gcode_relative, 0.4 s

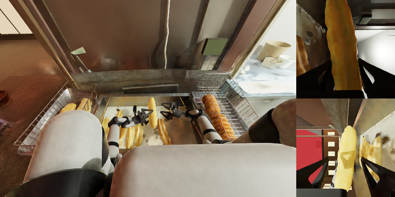R 519 -35 244, 44 90 0, -1 0 -100, 90. L 474 44 243, 42 -91 -1, 0 -1 100, 68. Base. Camera 63 63 841, 68 0 -73, -1 -100 -2

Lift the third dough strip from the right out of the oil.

T1 G91 G1 X0.0 Y0.0 Z0.0 A0.0 B0.0 C0.0 S90.0
T2 G91 G1 X0.4 Y-1.9 Z1.2 A-0.4 B0.0 C-0.2 S66.7
